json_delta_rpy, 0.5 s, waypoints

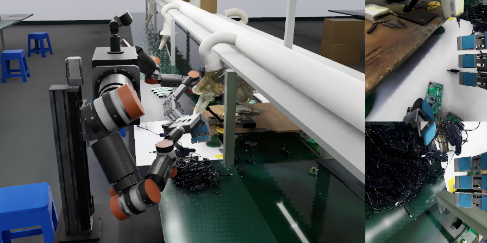R 297 -132 122, 27 2 -96, -86 -45 -25, 53, tips -101 -59 140, -108 -125 141, -84 -144 139, -57 -160 136. L 339 389 69, 59 -26 -76, -33 -94 7, 65, tips -102 58 140, -114 138 143, -85 152 141, -54 162 136. Camera 42 -1768 838, 13 93 -34, 99 -14 0

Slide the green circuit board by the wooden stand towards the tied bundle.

{"right": {"position": {"x": -9.5, "y": 18.0, "z": -2.3}, "rotation": {"roll": -1.9, "pitch": -0.9, "yaw": 3.0}, "thumb": {"thumb_x": 0.6, "thumb_y": -0.1, "thumb_z": -0.1}, "index": {"index_x": 1.0, "index_y": 1.4, "index_z": -0.5}, "middle": {"middle_x": 0.9, "middle_y": 1.4, "middle_z": -0.4}, "ring": {"ring_x": 0.4, "ring_y": 0.7, "ring_z": -0.2}}, "left": {"position": {"x": 0.3, "y": 0.4, "z": 0.0}, "rotation": {"roll": 0.0, "pitch": 0.0, "yaw": 0.1}, "thumb": {"thumb_x": -0.1, "thumb_y": -0.4, "thumb_z": 0.2}, "index": {"index_x": 0.2, "index_y": -0.4, "index_z": -0.1}, "middle": {"middle_x": 0.4, "middle_y": -0.7, "middle_z": -0.1}, "ring": {"ring_x": 0.5, "ring_y": -0.9, "ring_z": -0.3}}}
